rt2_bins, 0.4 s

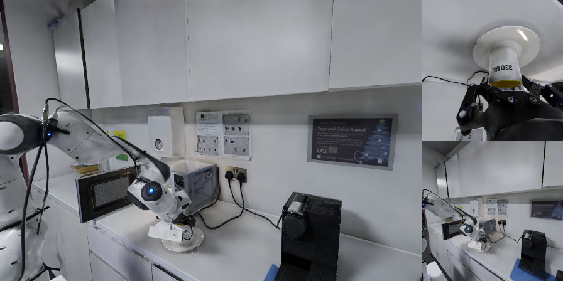R 498 -169 83, 64 24 -73, -36 93 0, 88. Camera -96 -779 574, 80 59 -13, 59 -80 -2

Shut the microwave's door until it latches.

0 114 124 141 128 128 128 0
